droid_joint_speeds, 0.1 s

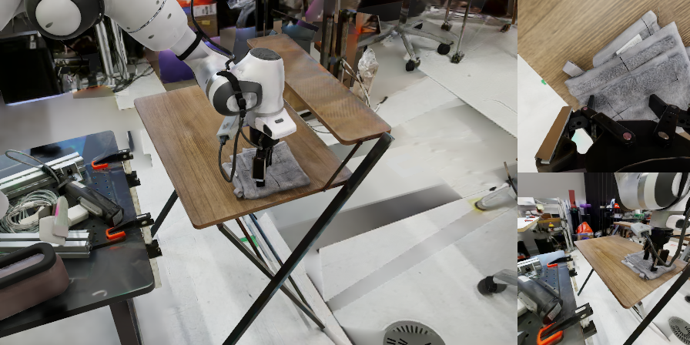R joints -7 49 5 -94 -9 143 34, 675 -30 14, -1 -2 -100, 51 86 -2, 88. Camera 338 -977 863, 25 73 -64, 95 -32 0

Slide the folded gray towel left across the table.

[0.14, -0.04, -0.01, -0.08, -0.01, 0.05, 0.16, 0.00]
